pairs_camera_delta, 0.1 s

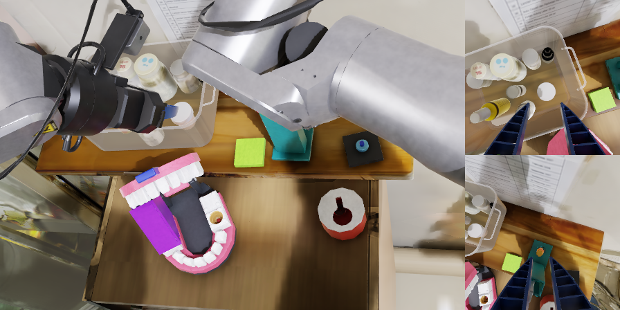R 61 -102 702, 15 -3 99, 94 -29 -16, 24. L -108 -69 802, 43 -2 90, 88 25 -41, 45. Camera 717, -28 -44 -85

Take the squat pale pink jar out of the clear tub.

R: position x=+0 y=+0 z=+0 | L: position x=+2 y=+3 z=+8 rotation rx=-0.7 ry=-0.3 rz=-0.7 grip=-1
